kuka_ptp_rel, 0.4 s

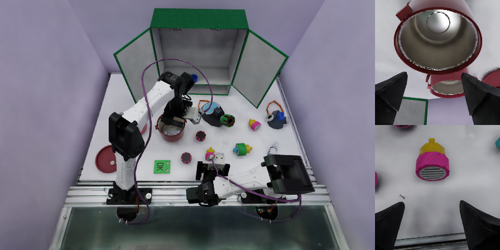R joints 93 98 50 -57 59 108, 113 -68 49, 85 -8 -52, -10 -99 -2, 80. L joints -35 115 113 -86 1 75, 331 115 156, 0 -2 -100, -94 35 -1, 80. Camera -107 37 850, 49 0 -87, -1 -100 0

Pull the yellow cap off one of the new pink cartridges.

R: PTP_REL {A1 -0.08, A2 0.02, A3 0.00, A4 0.21, A5 0.13, A6 -0.31}
R: GRIP(80.6)
L: GRIP(81.2)
